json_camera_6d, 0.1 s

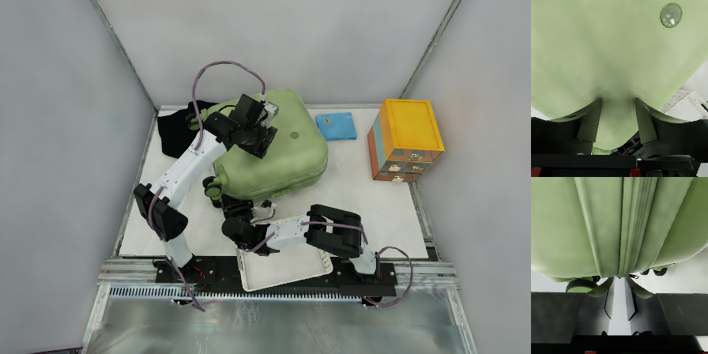R -137 74 921, -23 -73 64, 15 63 76, 15. L -26 -95 861, 34 -5 94, 83 49 -27, 55. Camera 956, -3 -49 -87
{"right": {"position": [-0.137, 0.074, 0.921], "rotation": [0.962, -0.271, 0.041, 0.145, 0.630, 0.763], "gripper": 0.015}, "left": {"position": [-0.026, -0.095, 0.861], "rotation": [0.444, -0.872, -0.208, 0.829, 0.488, -0.274], "gripper": 0.055}}

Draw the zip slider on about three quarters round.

{"right": {"position": [-0.094, 0.089, 0.923], "rotation": [0.958, -0.288, 0.012, 0.182, 0.635, 0.751], "gripper": 0.000}, "left": {"position": [-0.035, -0.072, 0.878], "rotation": [0.484, -0.869, -0.100, 0.827, 0.492, -0.272], "gripper": 0.056}}
